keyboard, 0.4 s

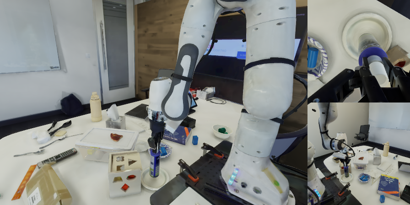R 27 470 629, 0 100 0, -45 0 -89, 27. Camera 659, 1 34 94, 100 -3 0

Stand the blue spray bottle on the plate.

> d1 f5 s1 x27
